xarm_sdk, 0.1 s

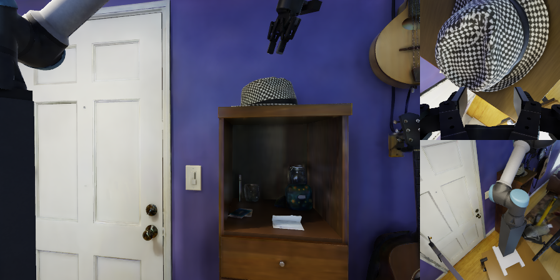R 583 -506 200, 12 37 -92, -61 -71 -36, 50. Camera -145 -714 -93, 84 54 -1, 54 -84 0
arm.set_servo_cartesian([582.8, -506.1, 199.6, -158.8, 8.2, -37.7])
arm.set_gripper_position(503)

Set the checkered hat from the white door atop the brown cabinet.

finish()
